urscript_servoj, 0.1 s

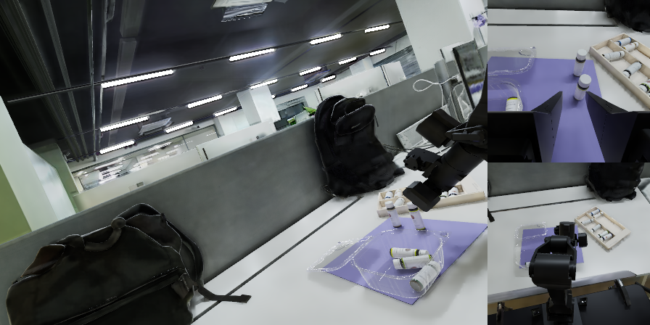R joints -16 87 22 27 -6 -8, 344 -81 107, 78 -12 -61, -11 -99 5, 29. Camera -24 583 398, 86 -51 -6, -49 -78 -38
servoj([-0.2791, 1.5249, 0.3845, 0.4788, -0.0988, -0.1456])
rq_move(168)

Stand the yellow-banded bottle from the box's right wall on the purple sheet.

servoj([-0.2041, 1.4387, 0.4958, 0.1686, 0.0032, -0.1391])
rq_move(169)
